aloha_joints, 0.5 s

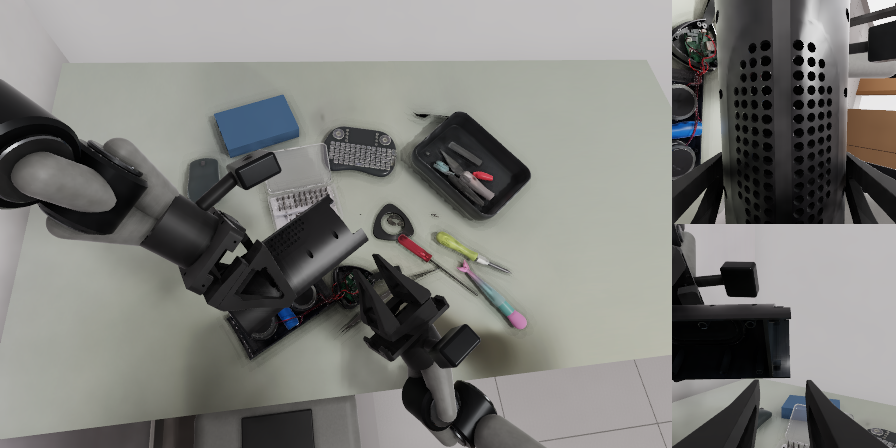R joints 2 62 -45 -102 29 -66 4, 387 -164 186, 76 51 41, 56 -83 -1, 29. L joints -85 19 -96 -70 99 45 -51, 375 -47 214, -38 -70 -61, -56 -36 75, 73. Camera 294 -71 607, 34 -13 -93, -10 -99 10
[-1.491, 0.330, -1.679, -1.225, 1.720, 0.778, -0.889, 0.81, 0.043, 1.074, -0.782, -1.782, 0.510, -1.160, 0.070, 0.32]

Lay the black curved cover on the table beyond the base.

[-1.491, 0.330, -1.679, -1.225, 1.720, 0.778, -0.889, 0.35, 0.117, 1.064, -0.705, -1.836, 0.458, -1.120, 0.078, 0.33]
